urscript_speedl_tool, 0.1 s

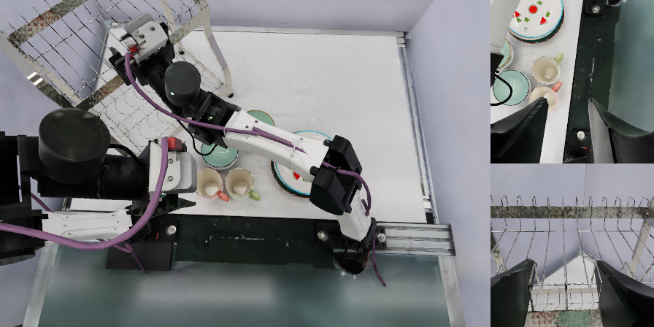R -236 434 391, -65 -25 72, 74 0 67, 61. L -92 427 90, 81 59 6, 8 -1 -100, 44. Camera 827, 0 95 30, 100 0 0

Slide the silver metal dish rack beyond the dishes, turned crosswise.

speedl(in_tool([-0.009, 0.026, 0.029, -0.39, 0.01, -0.11]), a=5) # right
rq_move(200) # right
speedl(in_tool([0.000, 0.000, 0.000, 0.00, 0.00, 0.00]), a=5) # left
rq_move(131) # left
